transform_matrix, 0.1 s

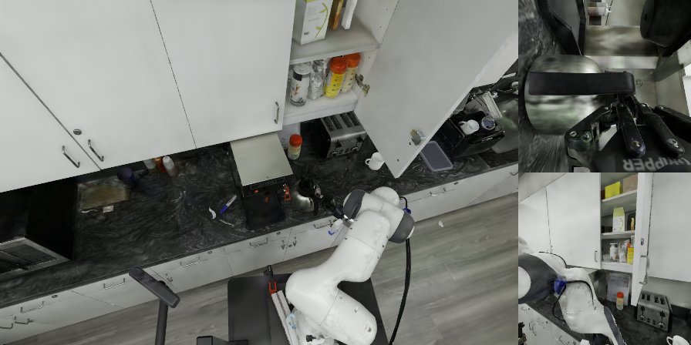R 563 -150 154, 69 72 1, -2 0 100, 13. Camera -89 198 1412, 55 -4 -84, -7 -100 0
matrix: -0.723 -0.018 0.690 0.563 0.690 -0.001 0.724 -0.150 -0.012 1.000 0.013 0.154; gripper: 0.013

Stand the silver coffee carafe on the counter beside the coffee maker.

matrix: -0.717 0.000 0.697 0.572 0.697 -0.001 0.717 -0.156 0.001 1.000 0.001 0.147; gripper: 0.032
